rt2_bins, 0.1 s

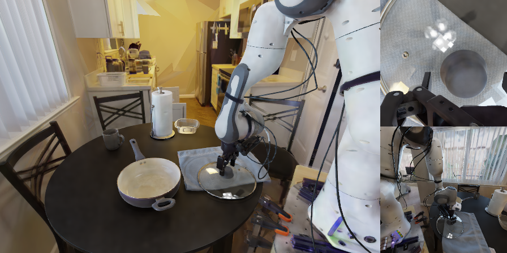R 392 -111 55, 0 0 -100, 11 99 0, 89. Camera 131 569 598, 52 -75 -41, -82 -57 0

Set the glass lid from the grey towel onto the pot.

0 128 128 128 128 128 128 115
